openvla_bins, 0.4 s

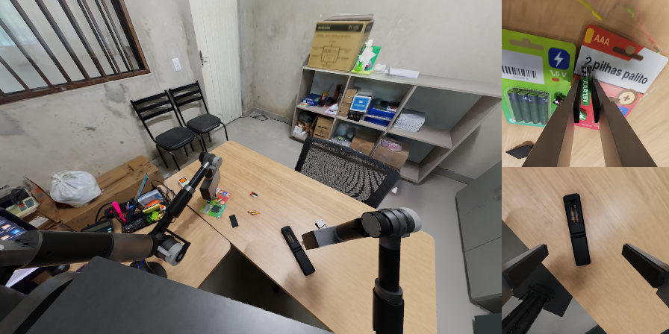R 233 263 587, -7 50 86, 98 -14 16, 82. L -205 170 921, 1 73 68, 17 -68 72, 9. Base. Head 14 43. Camera 766, 0 -73 -68

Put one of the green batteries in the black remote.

128 128 128 128 128 128 255 126 115 114 127 128 128 18 128 128 128 128 128
